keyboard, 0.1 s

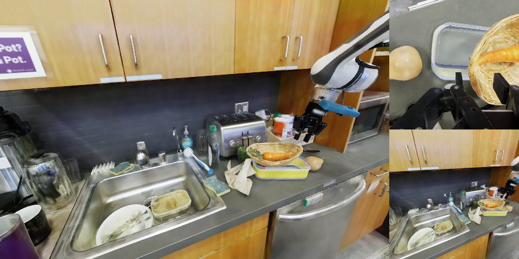R 457 306 639, -31 95 -1, -95 -31 -4, 44. Camera 485, -2 34 94, 100 6 0

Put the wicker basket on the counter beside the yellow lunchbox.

> a3 f9
